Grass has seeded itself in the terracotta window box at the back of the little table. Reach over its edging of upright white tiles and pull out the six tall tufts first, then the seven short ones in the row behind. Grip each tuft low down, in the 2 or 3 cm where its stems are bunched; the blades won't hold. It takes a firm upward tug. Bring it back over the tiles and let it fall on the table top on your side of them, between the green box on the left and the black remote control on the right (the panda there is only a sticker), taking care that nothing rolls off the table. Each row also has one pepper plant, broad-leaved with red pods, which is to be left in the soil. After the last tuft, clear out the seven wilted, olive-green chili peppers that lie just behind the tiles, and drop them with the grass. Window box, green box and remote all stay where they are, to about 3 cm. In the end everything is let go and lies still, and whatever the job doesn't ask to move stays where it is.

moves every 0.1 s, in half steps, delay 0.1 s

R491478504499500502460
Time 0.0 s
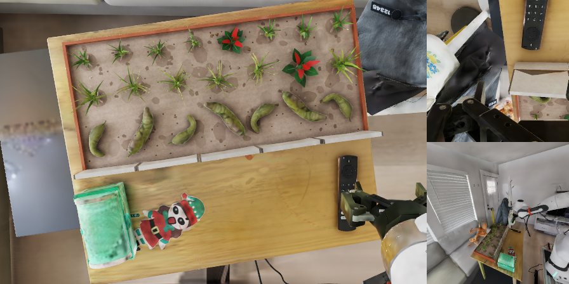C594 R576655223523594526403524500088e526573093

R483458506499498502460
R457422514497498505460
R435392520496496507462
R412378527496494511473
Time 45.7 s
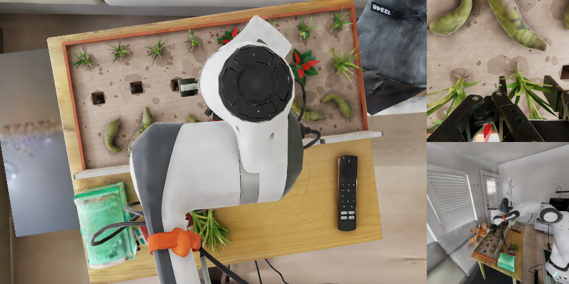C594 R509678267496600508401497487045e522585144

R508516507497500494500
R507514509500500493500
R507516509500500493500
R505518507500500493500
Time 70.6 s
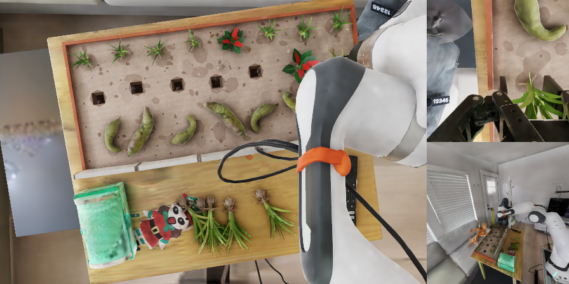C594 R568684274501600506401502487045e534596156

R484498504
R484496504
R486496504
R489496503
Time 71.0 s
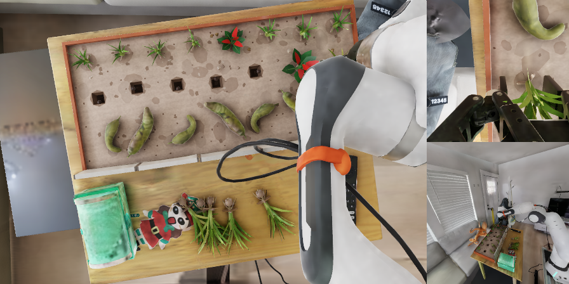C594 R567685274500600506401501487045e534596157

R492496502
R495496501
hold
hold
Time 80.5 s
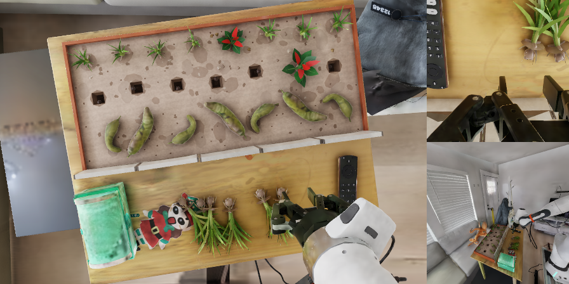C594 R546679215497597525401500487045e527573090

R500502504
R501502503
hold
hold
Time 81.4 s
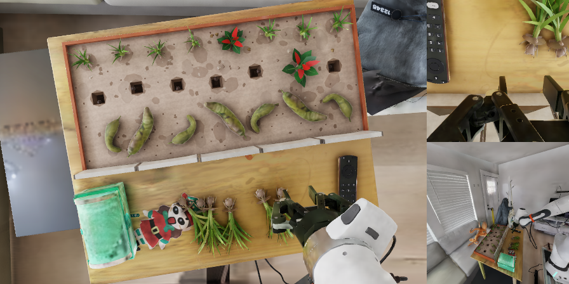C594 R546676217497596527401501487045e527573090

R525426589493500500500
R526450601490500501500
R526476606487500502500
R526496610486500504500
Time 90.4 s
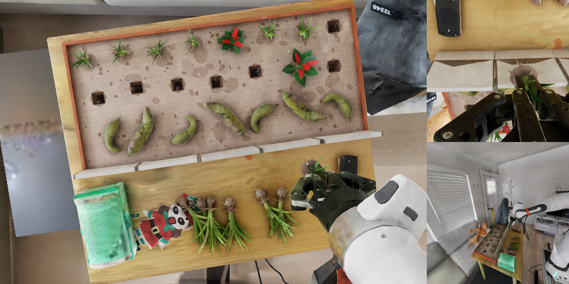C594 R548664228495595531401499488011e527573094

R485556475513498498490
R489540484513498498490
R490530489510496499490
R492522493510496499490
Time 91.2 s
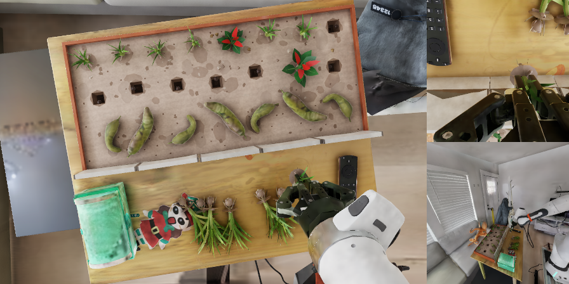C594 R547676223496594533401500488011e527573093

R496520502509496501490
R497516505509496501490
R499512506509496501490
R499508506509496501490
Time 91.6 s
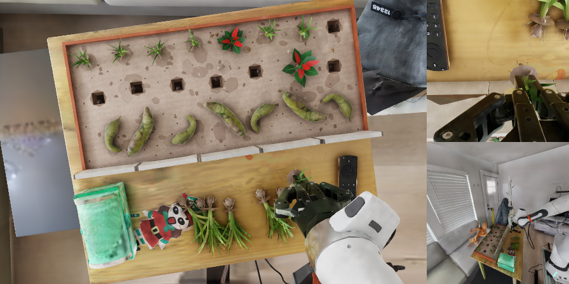C594 R546678222496594534401500488011e527573093

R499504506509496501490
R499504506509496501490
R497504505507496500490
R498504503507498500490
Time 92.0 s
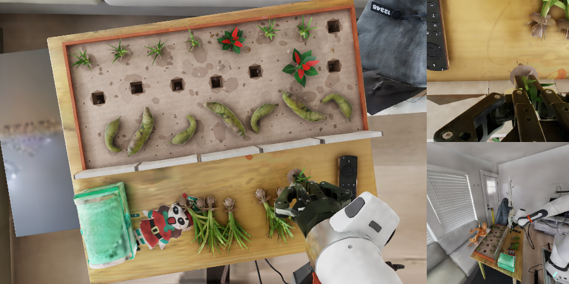C594 R546678222495594535401500488011e527573093

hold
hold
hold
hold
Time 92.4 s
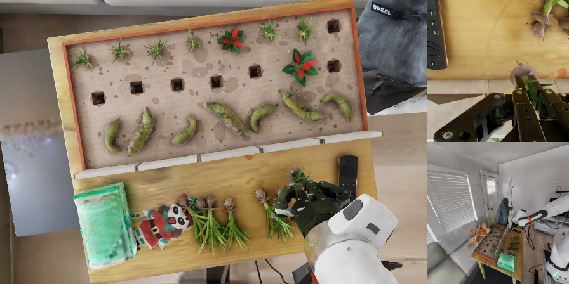C594 R546679223495593537401500487011e527573093

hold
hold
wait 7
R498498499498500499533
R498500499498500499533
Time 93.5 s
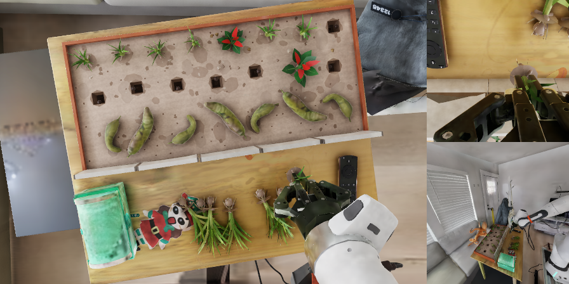C594 R546679223495592538401500487012e527573093

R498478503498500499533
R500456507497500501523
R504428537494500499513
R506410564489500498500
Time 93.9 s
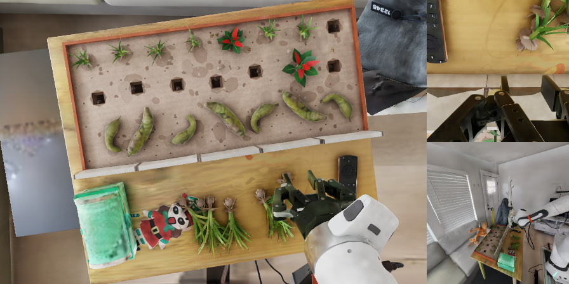C594 R545676224495592538401500486043e527573093

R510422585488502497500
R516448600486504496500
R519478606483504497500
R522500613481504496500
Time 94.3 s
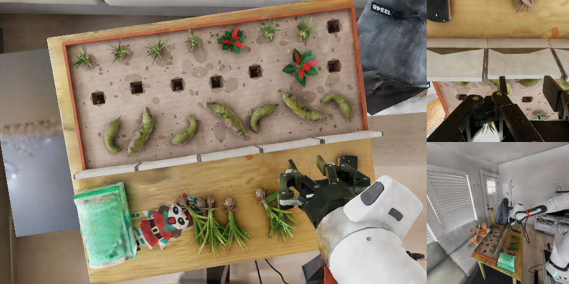C594 R545662234494592538401499485045e527573096

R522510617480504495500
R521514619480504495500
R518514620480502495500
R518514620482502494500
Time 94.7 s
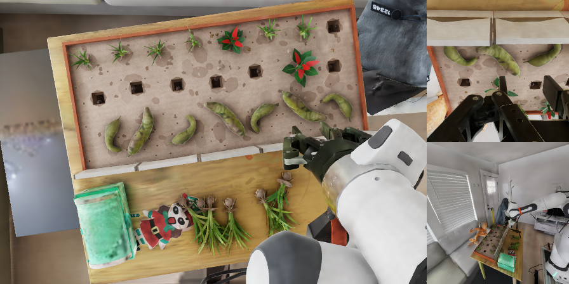C594 R546661248494594532401499485045e528574112

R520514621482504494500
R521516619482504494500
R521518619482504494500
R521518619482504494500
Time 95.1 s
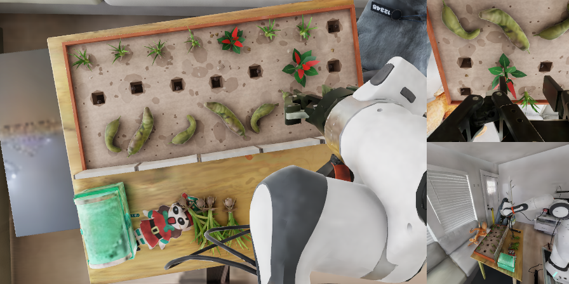C594 R546661263494596528401499485045e528578128

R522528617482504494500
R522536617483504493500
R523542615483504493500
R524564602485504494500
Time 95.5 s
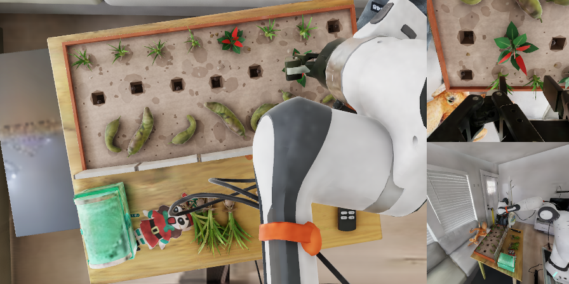C594 R547662277495597523401498485045e529586144

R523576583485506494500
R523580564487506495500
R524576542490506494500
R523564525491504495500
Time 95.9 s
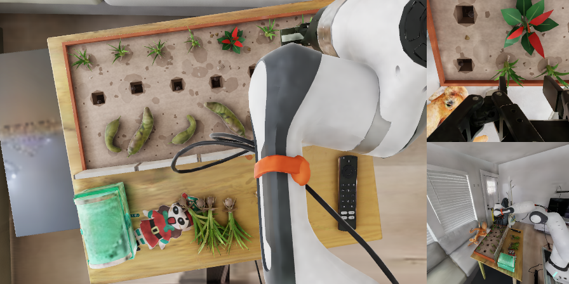C594 R547671288496598519401498485045e530595157

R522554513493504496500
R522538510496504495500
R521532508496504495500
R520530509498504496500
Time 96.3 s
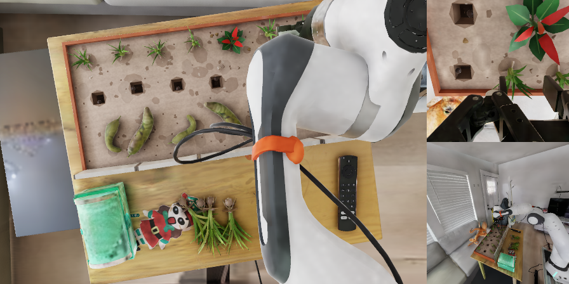C594 R547678289496599516401498485045e530599160

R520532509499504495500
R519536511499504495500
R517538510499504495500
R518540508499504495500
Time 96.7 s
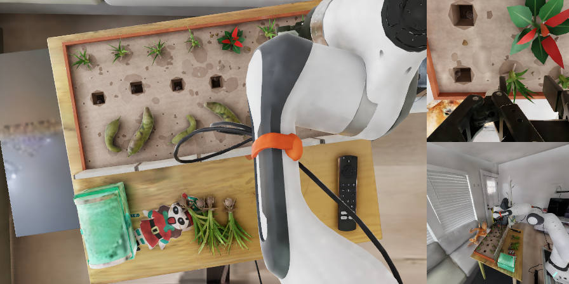C594 R547680289496599516401498485045e530600161

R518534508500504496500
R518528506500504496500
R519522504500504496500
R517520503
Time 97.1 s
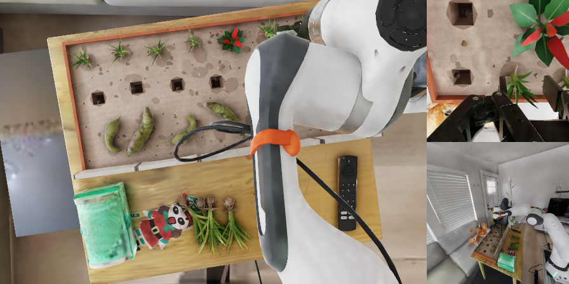C594 R547682290496599516401499485045e530601162

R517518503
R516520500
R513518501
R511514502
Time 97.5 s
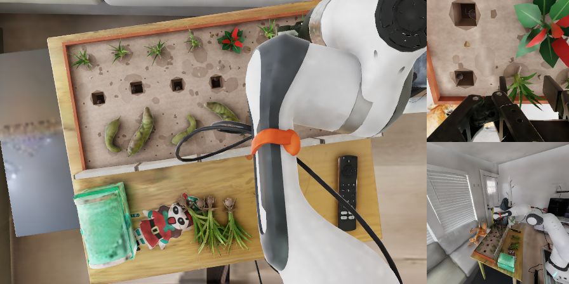C594 R549683290497599516401499486045e530601162

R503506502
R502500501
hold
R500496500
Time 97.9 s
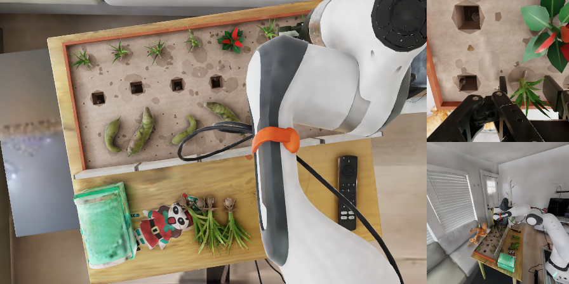C594 R550685290498599516401500487045e531601162

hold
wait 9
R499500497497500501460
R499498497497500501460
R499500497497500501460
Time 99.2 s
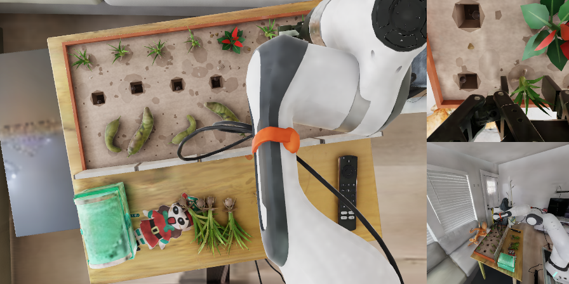C594 R550685290498599516401500487042e531601162

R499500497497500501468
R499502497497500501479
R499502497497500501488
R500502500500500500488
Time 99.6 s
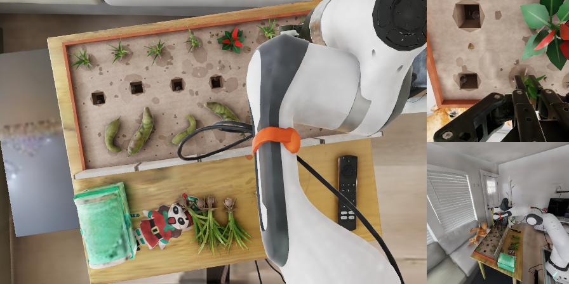C594 R550684290498599516401500487012e531601162

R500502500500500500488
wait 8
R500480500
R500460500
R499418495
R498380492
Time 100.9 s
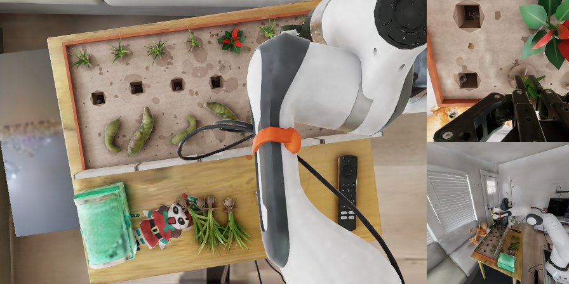C594 R549684290498599515401500487012e531601162

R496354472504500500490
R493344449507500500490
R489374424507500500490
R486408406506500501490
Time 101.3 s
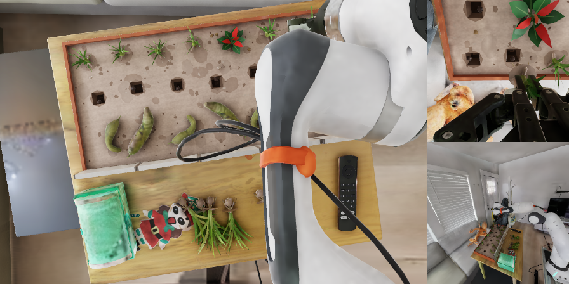C594 R549664288498598518401500486012e531596158

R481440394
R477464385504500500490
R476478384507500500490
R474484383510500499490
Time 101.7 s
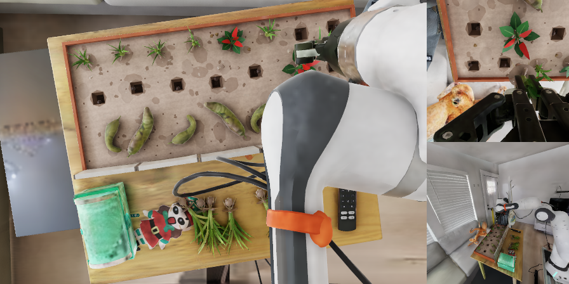C594 R548654277497598519401499487012e530586145

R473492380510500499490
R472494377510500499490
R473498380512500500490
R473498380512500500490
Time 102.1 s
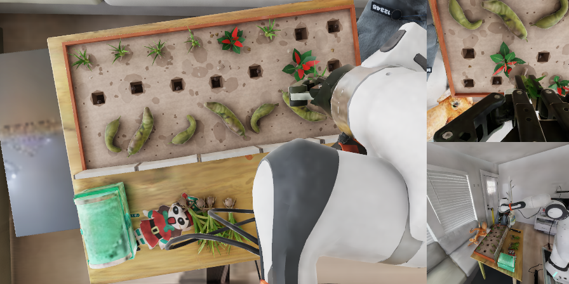C594 R545652263497598521401499487012e528579130

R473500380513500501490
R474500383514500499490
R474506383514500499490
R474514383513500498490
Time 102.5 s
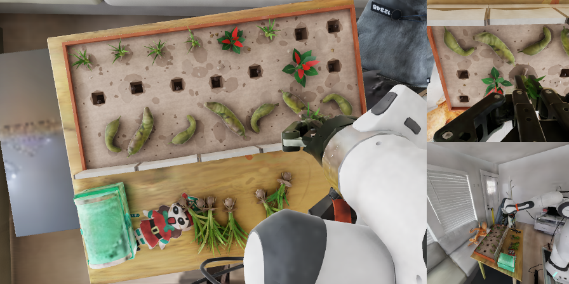C594 R543652248496597524401499487012e527574114

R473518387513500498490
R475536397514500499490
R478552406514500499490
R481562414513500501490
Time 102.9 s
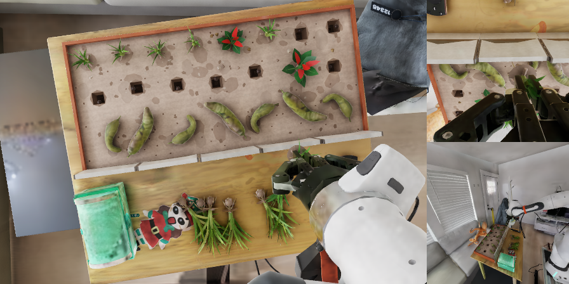C594 R541655235496596526401499487012e526573101

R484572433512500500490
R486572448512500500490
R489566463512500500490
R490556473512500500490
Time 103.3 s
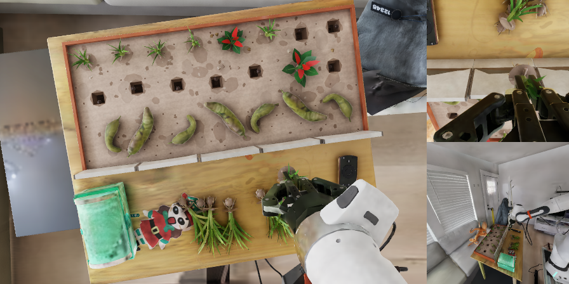C594 R539665226496596529401500487011e526573092

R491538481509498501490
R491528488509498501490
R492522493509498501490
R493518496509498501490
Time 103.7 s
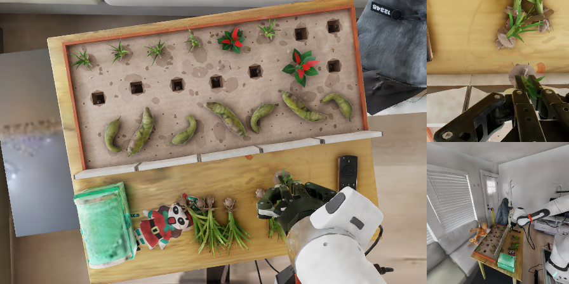C594 R538674222497595530401500488011e526573092

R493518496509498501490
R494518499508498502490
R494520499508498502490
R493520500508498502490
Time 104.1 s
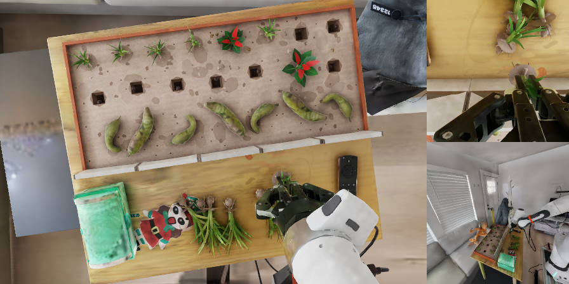C594 R538676222497595531401501488011e526573092

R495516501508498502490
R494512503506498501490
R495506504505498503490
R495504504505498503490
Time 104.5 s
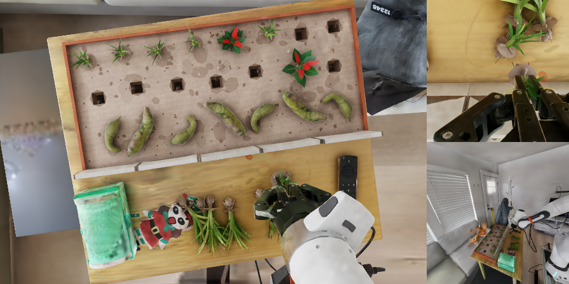C594 R538678221497595531401501488011e526573092

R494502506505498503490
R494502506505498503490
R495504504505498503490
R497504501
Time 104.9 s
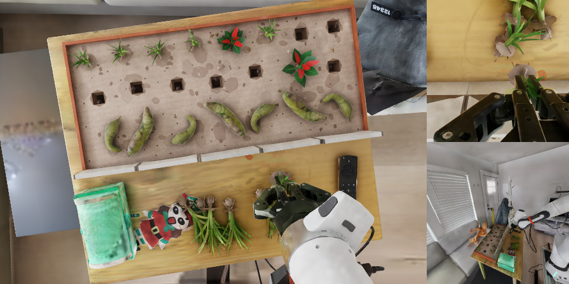C594 R538678221497595532401501488011e526573092

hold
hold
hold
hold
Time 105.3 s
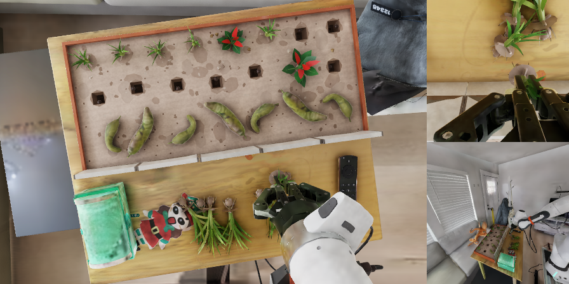C594 R538679222496594534401500487011e526573092

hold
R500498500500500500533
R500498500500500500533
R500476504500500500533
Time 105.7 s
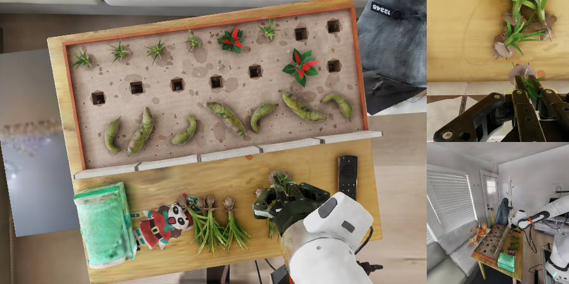C594 R538679222496594534401500487012e526573092

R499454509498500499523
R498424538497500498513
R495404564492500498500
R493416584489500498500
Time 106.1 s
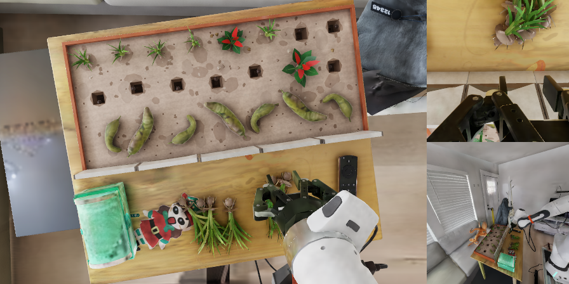C594 R538673225495594535401500487045e526573092

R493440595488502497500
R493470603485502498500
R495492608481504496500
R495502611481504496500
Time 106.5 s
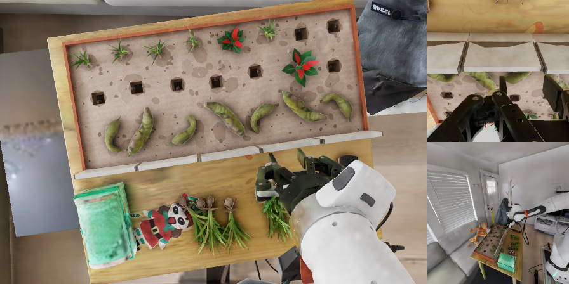C594 R536662236495594534401500485045e526573099

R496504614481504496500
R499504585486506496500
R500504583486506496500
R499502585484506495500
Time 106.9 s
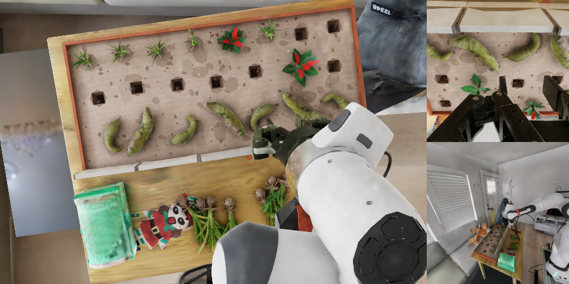C594 R535662250495595530401500485045e526574115

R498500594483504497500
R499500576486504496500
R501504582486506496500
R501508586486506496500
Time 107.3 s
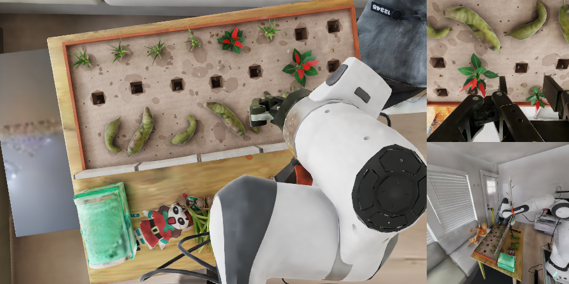C594 R534662261495596527401499484045e526577127

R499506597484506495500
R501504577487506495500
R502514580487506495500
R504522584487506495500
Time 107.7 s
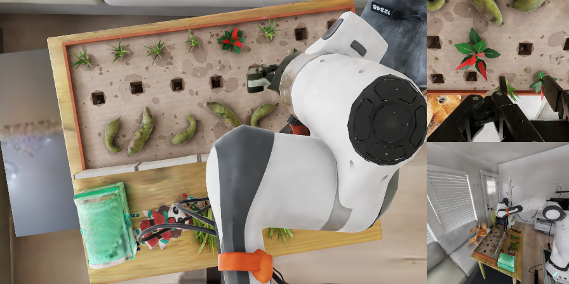C594 R533663272495597523401499484045e526582139

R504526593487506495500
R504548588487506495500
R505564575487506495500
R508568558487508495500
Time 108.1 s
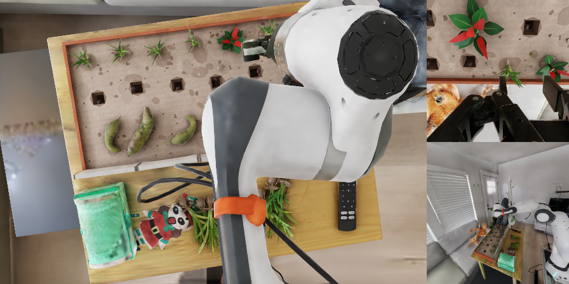C594 R532667283495598520401499483045e526589150

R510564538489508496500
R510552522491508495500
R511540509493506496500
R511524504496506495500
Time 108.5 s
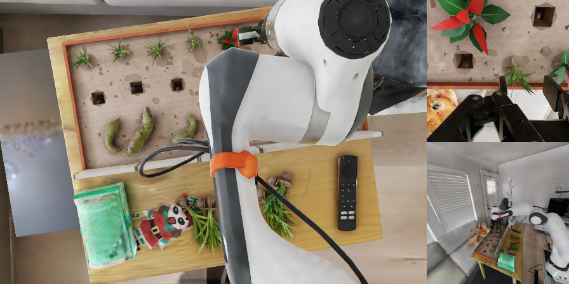C594 R532677289496598517401499484045e526596158

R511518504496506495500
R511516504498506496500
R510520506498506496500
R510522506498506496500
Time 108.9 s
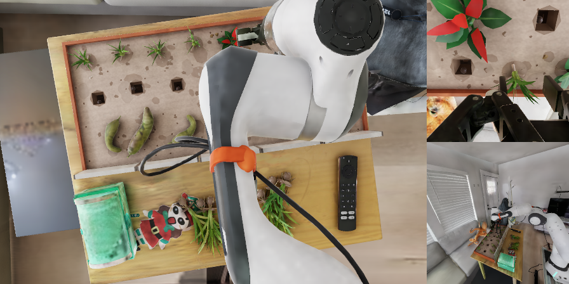C594 R532680289496599516401498484045e526598159

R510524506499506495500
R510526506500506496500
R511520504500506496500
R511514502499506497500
